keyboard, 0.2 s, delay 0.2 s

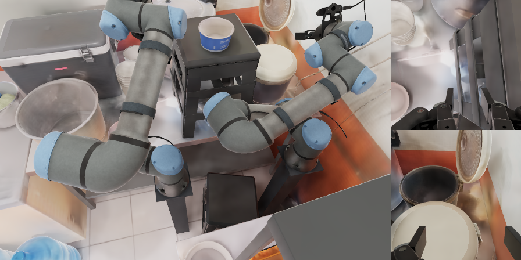R 462 644 941, -15 55 82, 98 -2 20, 87. L -152 578 811, 12 93 36, 97 -19 17, 34. Camera 1067, -1 82 57, 100 1 0

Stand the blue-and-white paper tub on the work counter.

L> d44 r29 w1 k4 l6 x1
